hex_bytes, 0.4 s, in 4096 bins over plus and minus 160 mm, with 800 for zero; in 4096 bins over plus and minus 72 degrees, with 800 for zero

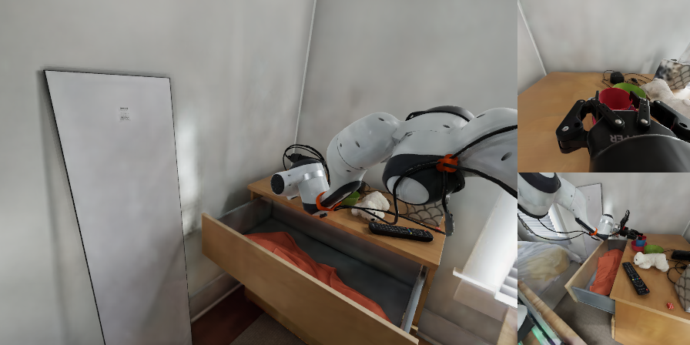R 317 410 1006, 68 23 70, 72 -3 -69, 72. Camera 507, 3 36 93, 100 -7 0

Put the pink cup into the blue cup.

7FC7FB802800800800A36
